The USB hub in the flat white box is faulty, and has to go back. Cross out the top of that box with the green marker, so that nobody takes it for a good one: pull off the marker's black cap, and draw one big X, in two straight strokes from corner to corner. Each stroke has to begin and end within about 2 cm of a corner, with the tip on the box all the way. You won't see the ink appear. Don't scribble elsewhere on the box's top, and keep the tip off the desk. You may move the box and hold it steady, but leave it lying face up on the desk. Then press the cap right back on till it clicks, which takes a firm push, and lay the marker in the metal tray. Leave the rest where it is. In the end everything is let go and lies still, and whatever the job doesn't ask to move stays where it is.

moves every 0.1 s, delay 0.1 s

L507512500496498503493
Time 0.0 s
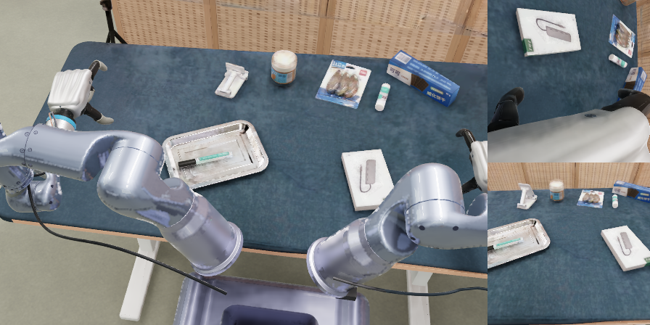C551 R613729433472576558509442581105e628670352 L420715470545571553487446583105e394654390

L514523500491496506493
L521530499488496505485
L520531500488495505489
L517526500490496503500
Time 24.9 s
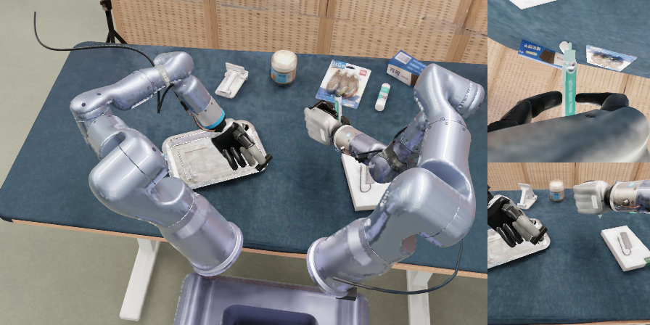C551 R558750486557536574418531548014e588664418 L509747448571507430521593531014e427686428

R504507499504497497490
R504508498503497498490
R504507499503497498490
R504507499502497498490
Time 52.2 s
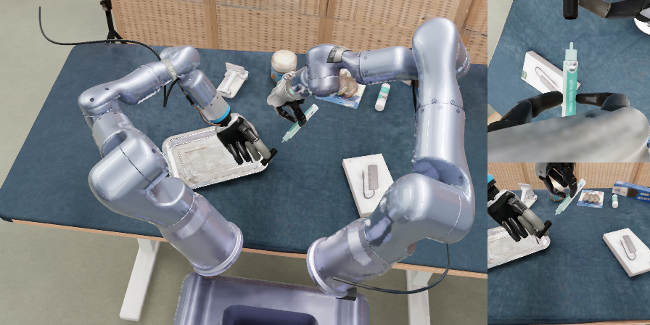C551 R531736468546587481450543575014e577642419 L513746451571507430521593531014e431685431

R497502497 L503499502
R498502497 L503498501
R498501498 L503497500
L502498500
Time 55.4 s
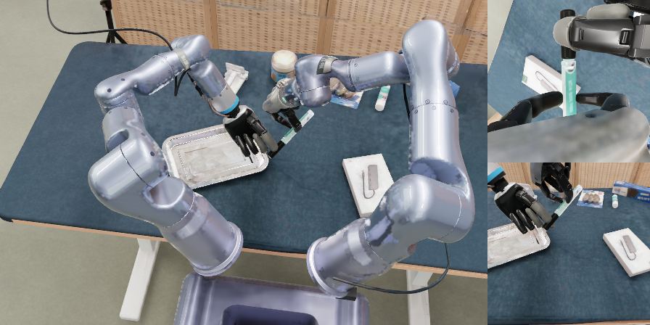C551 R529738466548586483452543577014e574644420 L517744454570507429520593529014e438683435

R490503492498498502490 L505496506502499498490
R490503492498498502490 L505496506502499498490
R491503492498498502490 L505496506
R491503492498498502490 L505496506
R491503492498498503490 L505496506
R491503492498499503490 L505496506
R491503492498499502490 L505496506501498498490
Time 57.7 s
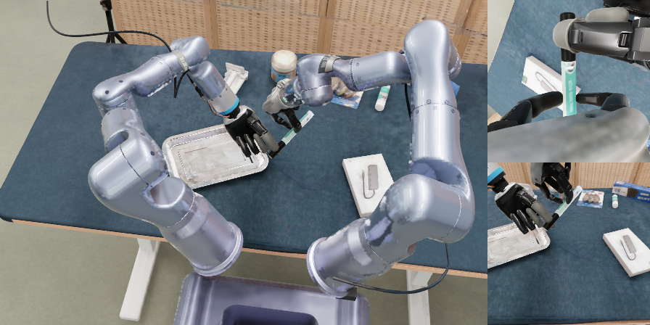C551 R529738466548586482450543575014e575644420 L517744454571507430521593530014e437684434

R490503492498499503490 L505496508502498498490
R490503492498499503490 L505496508502498498490
R490503492498498503490 L505496508502498498490
R490503492497498503490 L505496508502498498490
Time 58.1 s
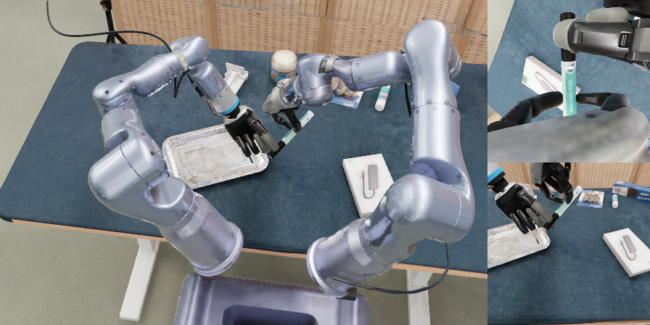C551 R529738466547586482450543575014e575644420 L517744454571507429521593530014e437684434

R490503492497499503490 L505496508502498498490
R490502492498499503490 L505496508502498498490
R490502492498499503490 L505496508502498498490
R490502492498499503490 L505496508502498498490
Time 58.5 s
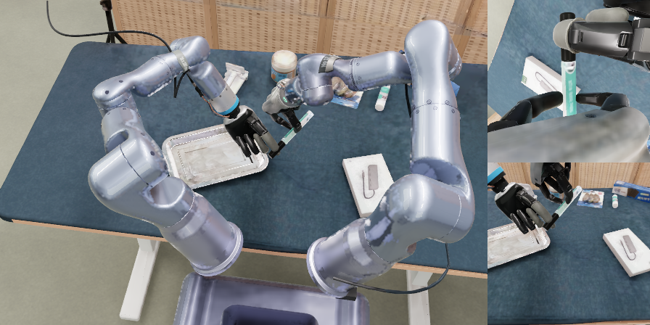C551 R529738466547586482450543575014e575644420 L517744454570507429521593530014e437684434

R490503492497499503490 L505496508502498498490
R490503492497498503490 L505496508502498498490
R490502492498498503490 L505496508502498498490
R490502492498499503490 L505496508502498498490
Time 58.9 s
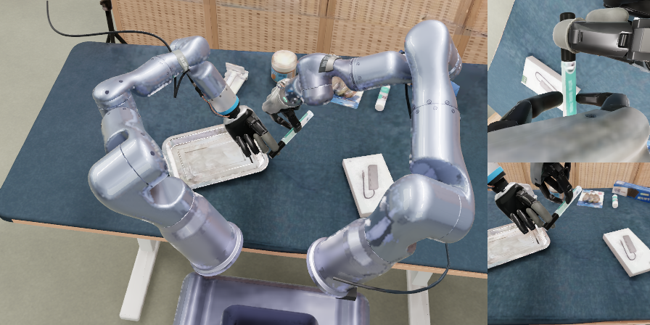C551 R529738466547586482450543575014e575644420 L517744454570507429521593530014e437684434

R490503492498499503490 L505496508501498498490
R490503492498499503490 L505496508501498498490
R490503491497499502490 L505497507502498498490
R490503491497498502490 L505497507502498498490
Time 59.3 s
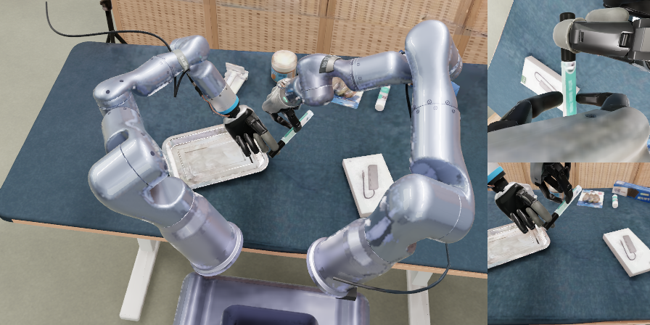C551 R529738466547586482450543576014e575644420 L517743455570507429522593530014e437684434

R490503491497498503490 L505497507502497498490
R490503492498498503490 L505497508502497498490
R490503492498499503490 L505497508502498498490
R490503492498499503490 L505496508502498498490
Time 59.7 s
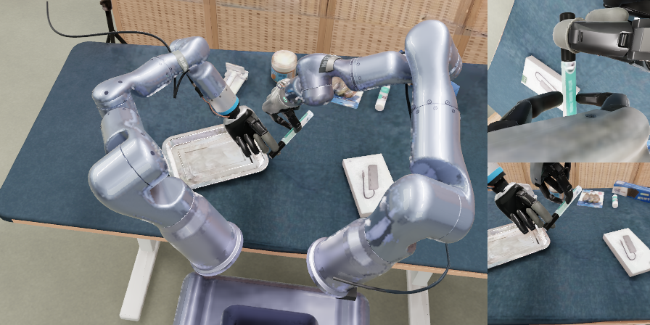C551 R529738466547586482450543575014e575644420 L517744454571507429522593530014e437684434

R490503492498499503490 L505496508502498498490
R490503492497499503490 L505496508502498498490
R490503492497498503490 L505496508501498498490
R490503492498498503490 L505496508501498498490
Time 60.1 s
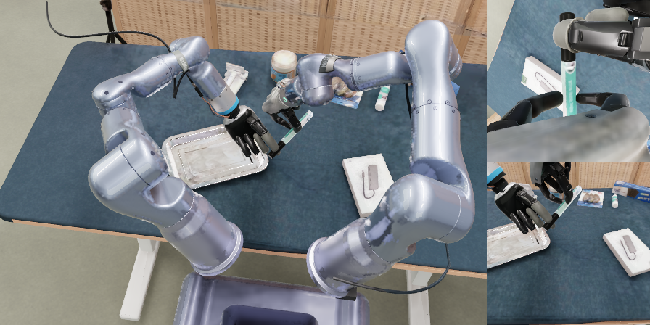C551 R529738466547586482450543575014e575644420 L517743454571506429522593530014e437684434

R490503491498499502490 L505497507502498498490
R490502491497499502490 L505496507502498498490
R490503492497499503490 L505496507502498499490
R490503492498498503490 L505497508502498499490
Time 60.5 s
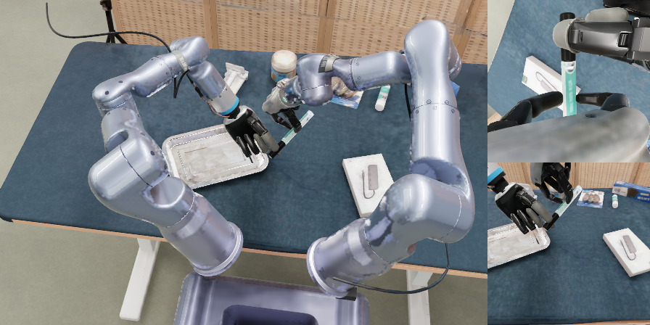C551 R529738466548586482451543575014e575644420 L517743454571506429522593530014e437684434

R490503492498498503490 L505497508502498498490
R490503491498498503490 L505496507501498498490
R490503491497499503490 L505496507501498498490
R490503491497499503490 L505496507502498498490
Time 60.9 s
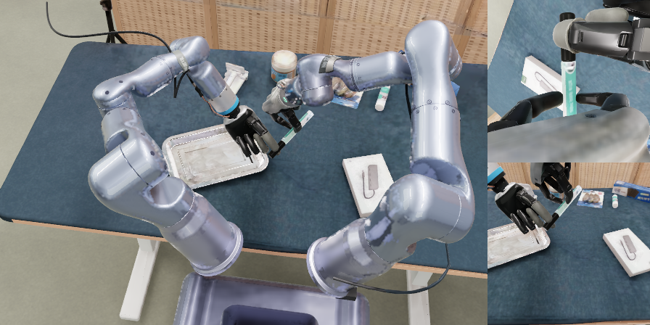C551 R529738466547586482450543575014e575644420 L517744454571507429522593530014e437684434

R490502492497499503490 L505496508502498498490
R490502492498498503490 L505496508502498498490
R490502492498498503490 L505496508502498498490
R490503492498499503490 L505497508502498498490
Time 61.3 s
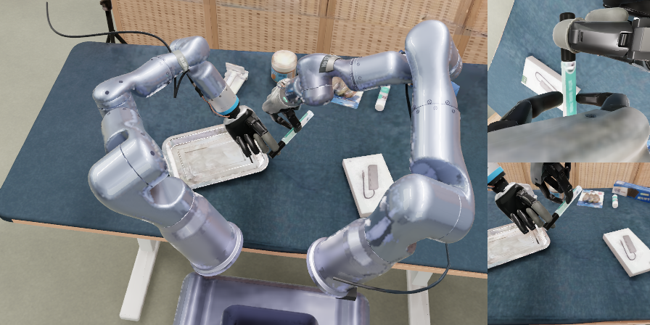C551 R529738466547586482450543575014e575644420 L517743454570507429522593530014e437684434

R490503492497499503490 L505497508502498498490
R490503492497498502490 L505497508502498498490
R490503492498498502490 L505497508502498498490
R490503492498499503490 L504497508502498499490
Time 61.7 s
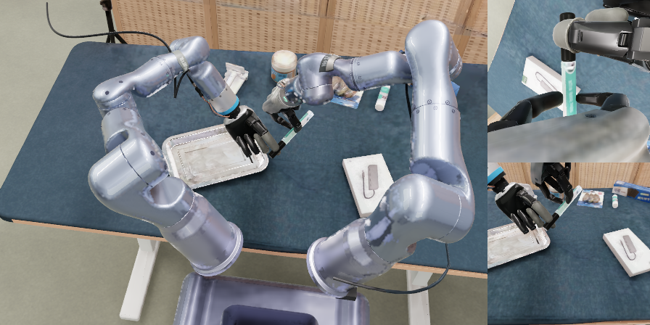C551 R529738466547586482450543575014e575644420 L517743454570506429522593530014e437684434

R490503492498499503490 L505497508502498499490
R490503492498498503490 L505497507502498498490
R489503491497498503490 L504497507501498498490
R489503491497498503490 L504497507501498498490
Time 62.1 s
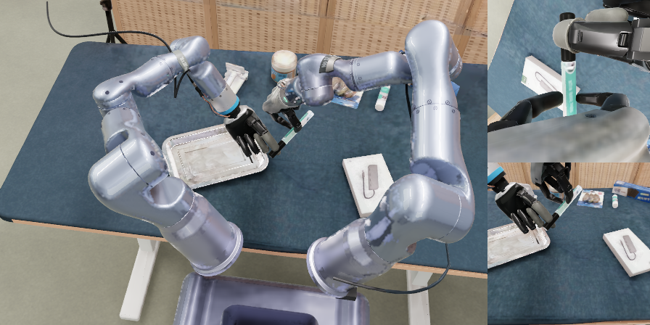C551 R529738466547586482450543575014e575644420 L517743454570507429522593530014e437684434

R490503492498499503490 L504496507502498499490
R490502492498499503490 L505496508502498499490
R490503492498498502490 L505497508502498498490
R490503491497498502490 L505497507501498498490
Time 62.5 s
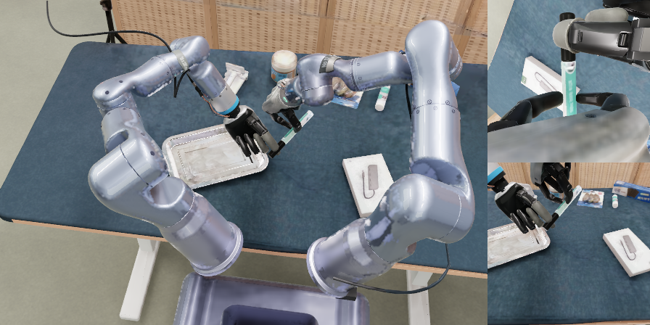C551 R529738466547586482450543576014e575644420 L517743454570507429522593530014e437684434

R490503491497498502490 L505497507501498498490
R490503492497499503490 L505497508502498498490
R490503492498499503490 L504497508502498499490
R490503492498499503490 L504497508502498499490
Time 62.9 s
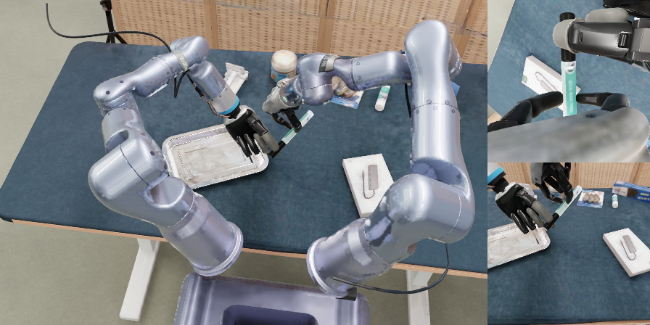C551 R529738466547586482451543575014e575644420 L517743454570506429522593530014e438684434

R490503491498498503490 L505497507502498498490
R490503491497498503490 L505497507502498498490
R490503492497498503490 L505497507502497498490
R490502492498499503490 L504496508502497498490
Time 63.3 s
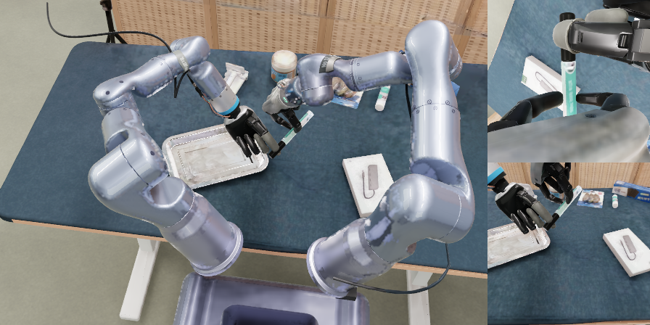C551 R529738466548586482450543575014e575644420 L517744454570506429522593530014e437684434

R489502492498499503490 L504496508502498498490
R490502492498499503490 L504496508
R490503492497499503490 L505496508
R490503492497499503490 L505497508
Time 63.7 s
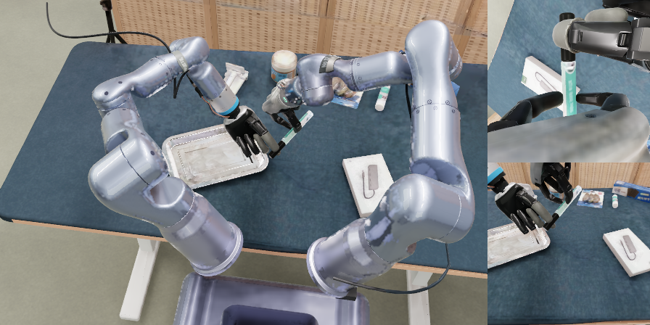C551 R529738466547586482450543575014e575644420 L517743454571506429522593530014e437684434

R490503492498499503490 L505497508
R490503492498498503490 L504497508
R490503491497498502490 L505497507
R490503491497498502490 L505496507
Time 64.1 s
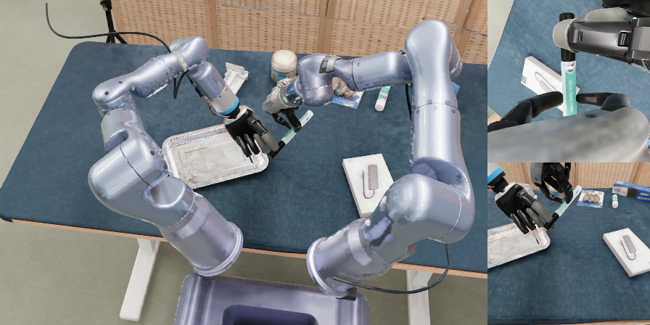C551 R529738466547586482450543575014e575644420 L517743454571506429522593530014e437684434

R490503491498499503490 L504497508
R490503492498499503490 L504497508
R490503492497498503490 L504497508
R490503492497498503490 L505497508
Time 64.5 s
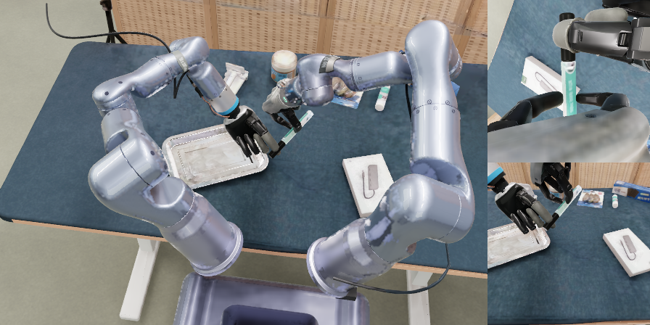C551 R529738466547586482450543575014e575644420 L517743454571506429522593530014e437684434

R490503491498499503490 L505497508
R490503491498499503490 L504496507
R490503491497498502490 L504496507
R490503492497498502490 L504497508
